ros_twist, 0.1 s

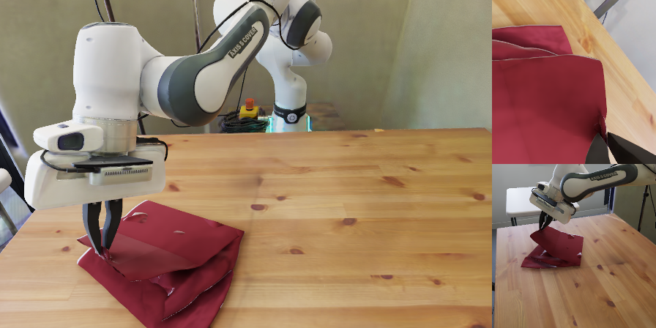R 743 -412 93, 39 -16 -91, 62 -68 39, 9. Camera 1100 -178 488, -82 0 -57, 3 100 -4

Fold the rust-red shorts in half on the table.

twist: {linear: {x: 0.026, y: -0.009, z: -0.083}, angular: {x: -0.12, y: 0.08, z: -0.06}}
gripper: {position: 0.000}
